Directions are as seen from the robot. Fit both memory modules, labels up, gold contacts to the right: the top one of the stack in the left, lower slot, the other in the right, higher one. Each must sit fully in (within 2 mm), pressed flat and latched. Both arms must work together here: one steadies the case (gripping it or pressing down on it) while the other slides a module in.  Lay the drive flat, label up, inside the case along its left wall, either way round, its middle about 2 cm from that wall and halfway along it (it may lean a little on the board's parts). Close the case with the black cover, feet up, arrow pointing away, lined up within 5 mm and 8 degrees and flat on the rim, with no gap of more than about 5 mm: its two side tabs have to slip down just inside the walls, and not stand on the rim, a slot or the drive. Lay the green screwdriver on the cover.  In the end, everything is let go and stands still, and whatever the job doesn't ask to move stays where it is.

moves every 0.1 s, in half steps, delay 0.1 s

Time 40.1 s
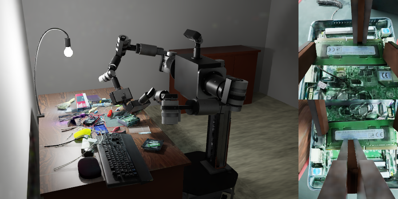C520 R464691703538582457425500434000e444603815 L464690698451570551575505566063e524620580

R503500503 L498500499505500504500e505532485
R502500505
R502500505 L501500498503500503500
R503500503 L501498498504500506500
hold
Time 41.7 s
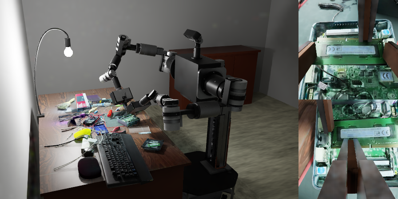C520 R464691704538582457425500434000e444603816 L464690698448567554575506566063e525626577

R496500494
R496500494
R497500497
R497500497
R497498497
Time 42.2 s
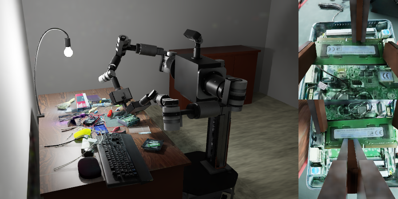C520 R463691703538582457425500434000e444603815 L464690698448567554575506566063e525626577

R501500498
R501504498
R500504500
R500504500
R500506500
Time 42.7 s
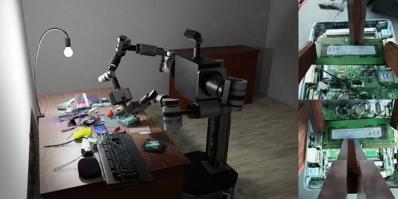C520 R463692703538582457425500434000e444604814 L464690698448567553575506566063e525626577

R500506500
R500506500
R500506500
R500504500
hold
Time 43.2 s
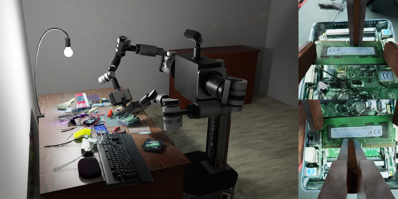C520 R463693703538582456425500434000e444605814 L464690698448567553575506566063e525626577

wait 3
R500502500
R500504500
R500506500
R500506500
hold
hold
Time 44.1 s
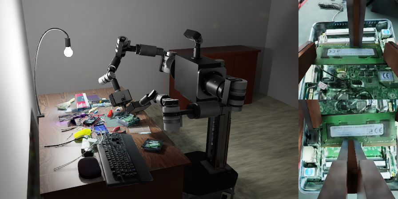C520 R463694703538582457425500434000e444605814 L464690698448567553575506566063e525626577

R499498504
R496494505
R497496501
hold
hold
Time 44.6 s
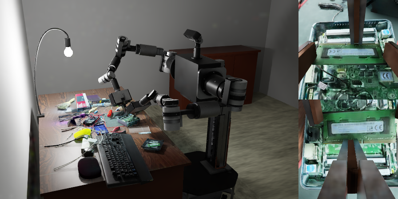C520 R462694703538582457425500434000e444605814 L464690698448567554575506566063e525626577

hold
R488490504500500500514
R478480507500500500511
R476486496
R478496485
R480498484
R480498484
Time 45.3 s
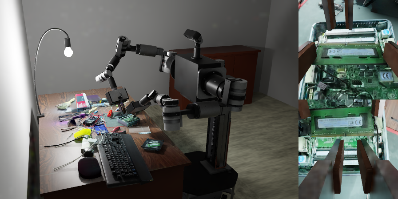C520 R456691702538582457425500434012e444605813 L464690698448567554575506566063e525626577

R487500489
R489500490
R485498488
R485498488
R487500489
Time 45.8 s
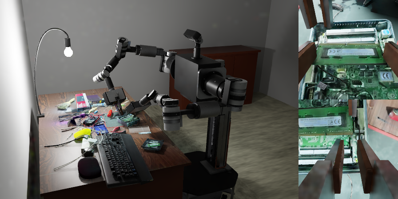C520 R452690699538582457425500434012e444607809 L464690698448567554575506566063e525626577

R489500490
R489500490
R494500494
R497504497
R495508496
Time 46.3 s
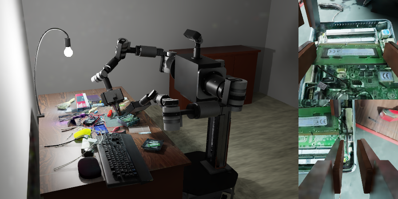C520 R450691697538582457425500434012e444609807 L464690698448567554575506566063e525626577

R495510496
R497508497
R497506497
R498504499
R500506500
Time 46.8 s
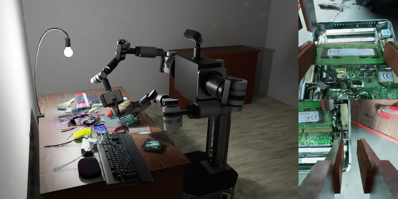C520 R449692696538582457425500434012e444610806 L464690698448567554575506566063e525626577

R500506500
R500506500
R500506500
R500506500
R500506500
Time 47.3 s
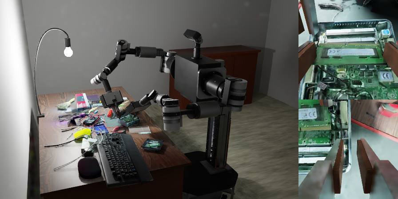C520 R449694696538582457425500434012e444611806 L464690698448567554575506566063e525626577

R500504500
R500504500
R500506500
R500506500
R500504500
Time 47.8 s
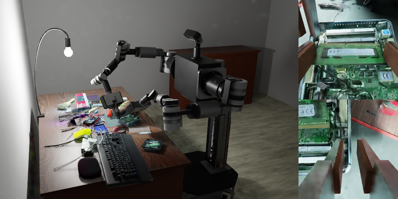C520 R449695696538582457425500434012e444612805 L464690698448567554575506566063e525626577

R500504500
R500506500
R499506502
R499504502
R500502500500500500488
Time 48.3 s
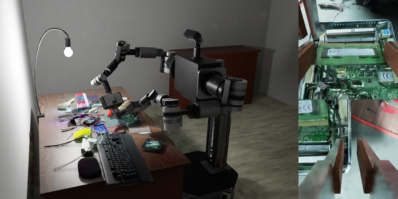C520 R449696696538582457425500434012e444612805 L464690698448567554575506566063e525626577

R500502500500500500488
hold
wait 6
L499504502
L497506501
L497506501
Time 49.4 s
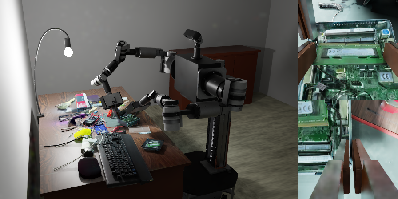C520 R449696696538582457425500434003e444612805 L464690698448567554575506566063e525627577

L499506502503502499500
L500504500
L499504497
L500506500
L499506502
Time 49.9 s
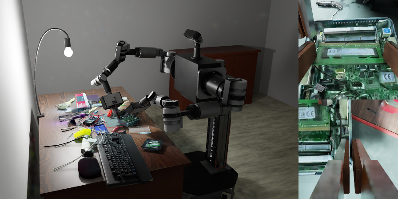C520 R449696696538582457425500434003e444612805 L464692698449566555576504565063e525628577

L497504501
L497504501e501518498
L500504500e501522498
hold
L500504500
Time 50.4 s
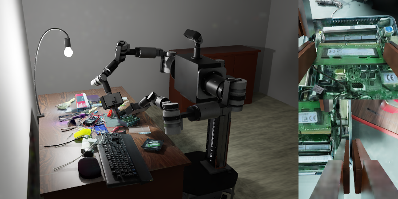C520 R449696696538582457425500434003e444612805 L463693699449566555576504565063e525631577

L499504502
L499504502
L500506500
L500504500
hold
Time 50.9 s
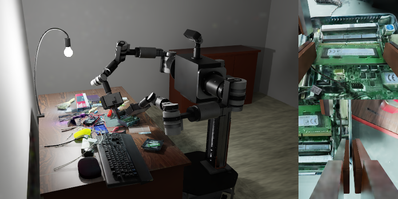C520 R449696696538582457425500434003e444612805 L463694699449566555576504565063e525632577

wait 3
L499504502
L497506503
L499504504
L503500503
L503500503
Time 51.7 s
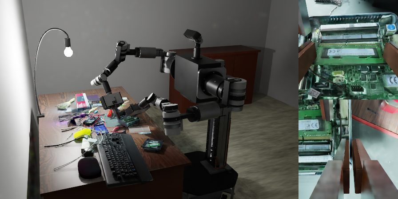C520 R449696696538582457425500434003e444612805 L463695699449566555576505565063e525633578

L501502503503500497500
L500502500506500494500
L497502501
L495500502
L497500503
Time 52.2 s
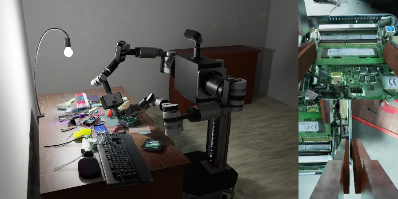C520 R449696696538582457425500434003e444613805 L463695700451566557576501565063e525634577

L497500501e499510502
L497500501e502516501
L497502503
L497502503502500501500
L499500504
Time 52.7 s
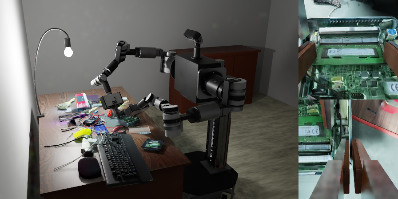C520 R449696696538582457425500434003e444613805 L462695701450566557576501565063e525635578

L497500503502500501500
L497500503
hold
hold
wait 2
L500500500502500501514
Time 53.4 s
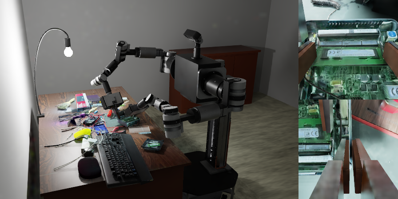C520 R449696696538582457425500434003e444613805 L462695701450565557576500565063e525637578

L500500500502500501506
hold
hold
hold
hold
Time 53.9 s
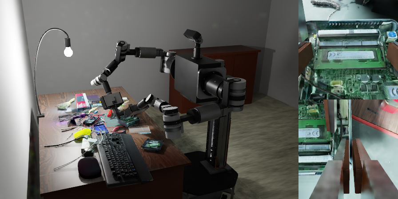C520 R449696696538582457425500434003e444613805 L462695701450564558576500565069e525637578

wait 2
L500496500
L500500500500498500492
L500504500500498500492
L499508502500500500484
L499508502500500500484
L499508502500500500489
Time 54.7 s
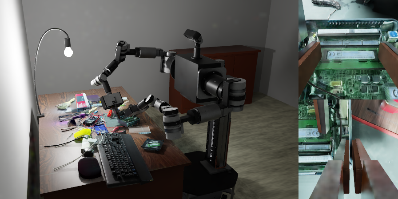C520 R449696696538582457425500434003e444613805 L461696701449564558575500566050e525638578

L499510502500500500492
L497506501500500500493
L497504503498500499493
L496502505
L496502505e499510504
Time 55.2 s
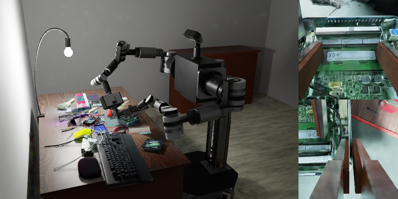C520 R448696696538582457425499434003e444612805 L461697702450565557575500566049e525639579

R503502497 L500500500
R506502496 L500500500
L496502501
L504496495
R506502496 L514496486
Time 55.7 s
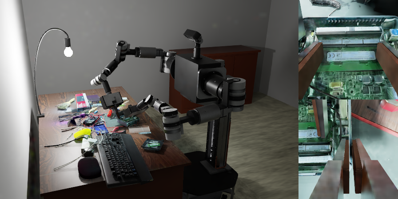C520 R448696696537582457425499434003e444612806 L461697702450565557575500566049e525640579

R506504496 L508498490
hold
hold
hold
L500500500500500500514
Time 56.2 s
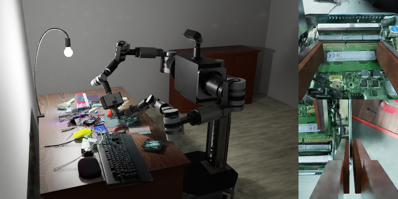C520 R449696696538582457425500434003e444612805 L462696700450565557575500566049e526640577

hold
L499502502500500500491
L499502504500500500486
L499500504500500500495
L497500503
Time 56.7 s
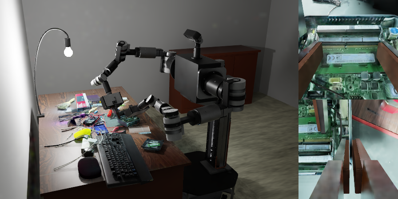C520 R449696696538582457425500434003e444612805 L462696701450565557575500566050e526640578

L497502503
L499502504
L499500504
L497500503
hold
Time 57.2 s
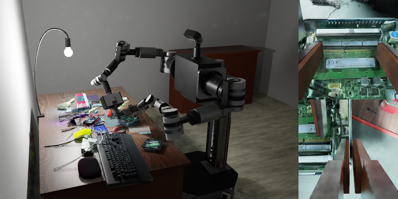C520 R449696696538582457425500434003e444612805 L461696702450565557575500566049e525640579

hold
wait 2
L503502499500500500493
L503500497500500500493
L501500496
hold
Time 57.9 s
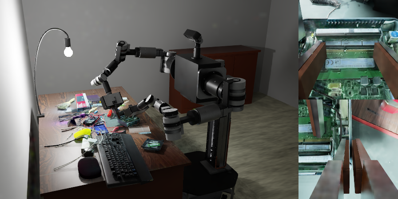C520 R449696696538582457425500434003e444612805 L461696702450565557575500566044e525640578

L502502501
L502502501
L501502498
L501502498
L500504500
L500504500
L500500500
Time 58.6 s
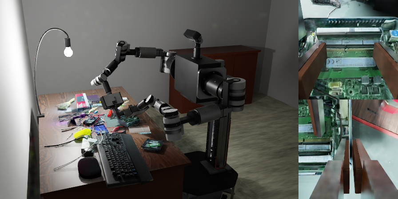C520 R449696696538582457425500434003e444612805 L461697701449564557575500566043e525640578

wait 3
L500498500
hold
L500496500
L500496500
L501496498500500500492
L503496497500500500492
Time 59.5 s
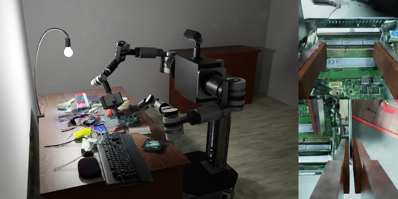C520 R449696696538582457425500434003e444612805 L461696701450565557575500566041e525640578

L503498497500500500484
L501498498500500500484
L501498498500500500484
L503498499500500500486
L503500497500500500491e504512495
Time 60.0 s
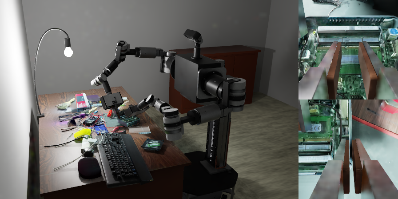C520 R449696696538582457425500434003e444612805 L462696701450565557575500566010e526640577

L503500497e505514493
L503500497
L503498497
L503498497
L503500497
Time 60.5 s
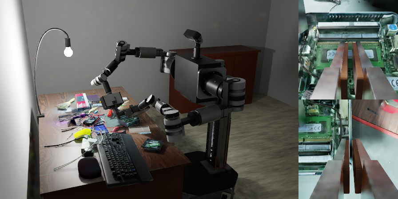C520 R449696696538582457425500434003e444612805 L463696700450565557575500566004e526641576

L503500497
hold
L501498498
L501500498
hold
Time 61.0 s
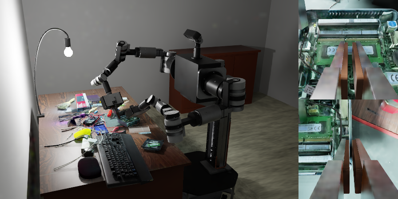C520 R449696696538582457425500434003e444612805 L463696699450565557575500566004e527642576

L500500500
L500500500e503514499
L500502500e503516499
L499504502
hold
L500502500
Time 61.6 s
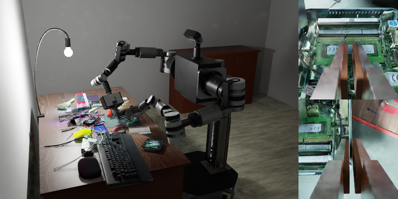C520 R449696696538582457425500434003e444612805 L463697699450565557575500566004e527644576

L500504500
hold
hold
L500500500
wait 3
L499500502
L497502501
L497502501
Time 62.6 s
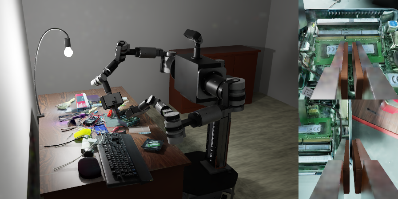C520 R449696696538582457425500434003e444612805 L463697699450565557575500566004e527644576

L497500503
hold
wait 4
L500498500
L500496500
L499496502
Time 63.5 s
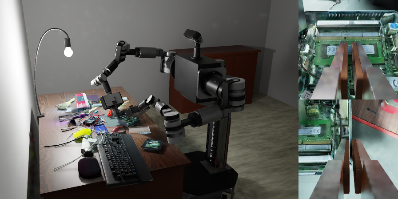C520 R449696696538582457425500434003e444612805 L463697700450565557575500566004e527644577

L499494502
L497494501
L497498503
L497500503
L497498503
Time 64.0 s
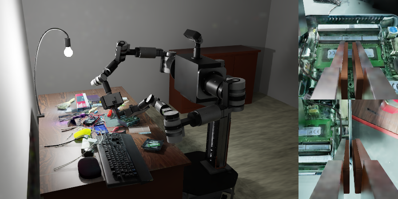C520 R449696696538582457425500434003e444612805 L462696700450565557575500566004e526643577

L497498503
L497500503e501510503
Le501512503
hold
L499502502
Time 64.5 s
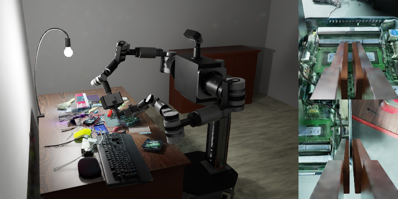C520 R449696696538582457425500434003e444612805 L462696701450565557575500566004e526644578

hold
L500502500
hold
L499502502
L499504502
hold
L500500500
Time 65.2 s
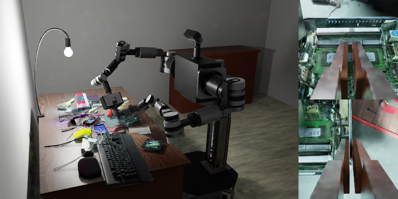C520 R449696696538582457425500434003e444612805 L461696701450565557575500566004e526645578

hold
L500498500
hold
hold
hold
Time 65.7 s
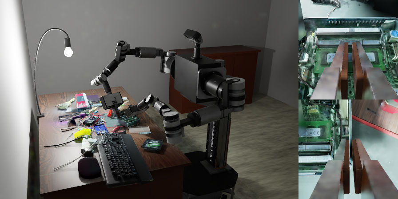C520 R449696696538582457425500434003e444612805 L461696702450565557575500566004e526644579

hold
L500502500
L499502502
L497500501
L497500501
L497500503
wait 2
L500488500
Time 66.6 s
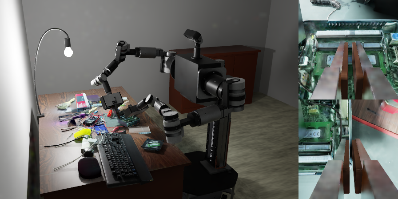C520 R449696696538582457425500434003e444612805 L461696702450565557575500566004e526643579

L502478501
L504468495
L504464489
L505466487500500500540
L505470487500500500540e505492487
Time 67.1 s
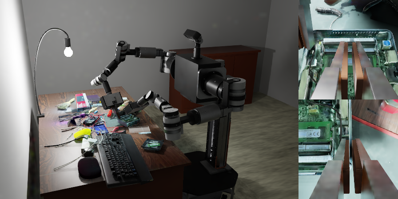C520 R449696696538582457425500434003e444612805 L462689700450565557575500566027e526639577

L502484494499500502540e505502493
L500496500502500501531
L500500500500500500513
hold
hold
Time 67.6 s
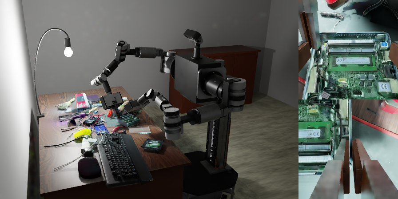C520 R449696696538582457425500434003e444612805 L462687699449565557575501566074e526638576

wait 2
L506498489500502500500
L512498479501504498500
L511498474499506497500
L508498477
L508498477497504501500
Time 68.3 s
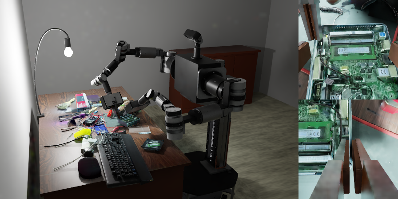C520 R449696696538582457425500434003e444612805 L464686695452566558577500563074e528636572

L513498477498506499500
L511498476498506499500e515502476
L511498474498506499500e515506476
L513498477501506498500
L511498476500504500500
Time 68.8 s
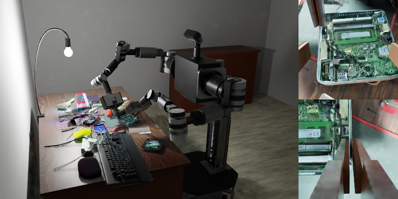C520 R449696696538582457425500434003e444612805 L468686689456567560581500559074e532635565

L511498474498504499500
L507498481
L507498481498504499500
L512498479498506499500
L511498476498506499500e516508478
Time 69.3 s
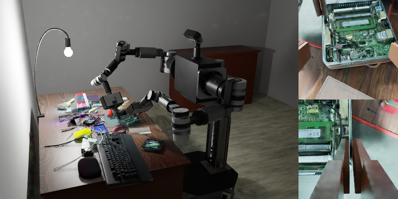C520 R449696696538582457425500434003e444612805 L471685683459568561583500555074e536632560

L511498474e518512479
L511498476500504500500
L511498476498506499500
L511498474498506499500
L510498478
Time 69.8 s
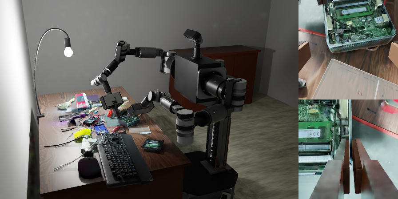C520 R449696696538582456425500434003e444612805 L474685676463569562586501551074e540632555

L510498478498504499500e516510485
L513498477498506499500e517512483
L513498477501506498500
L511498476498506499500
L509498476498506499500
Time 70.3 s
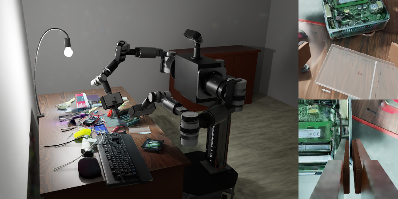C520 R449696696538582456425500434003e444612805 L477684669467570563589501545074e545633549

L511498474
L511496474498504499500e519516483
L512498479498506499500e515518488
L511498483500506500500
L509498480
